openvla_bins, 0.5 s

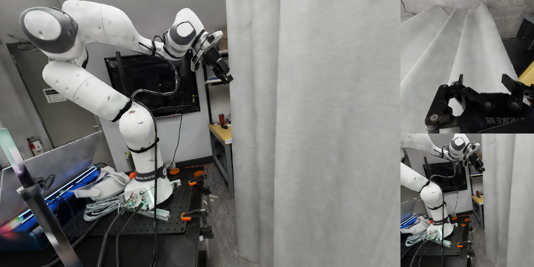R 136 -242 687, 61 76 21, -9 -20 98, 88. Camera 468, -13 -95 -28

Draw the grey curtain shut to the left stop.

111 101 132 137 122 108 255
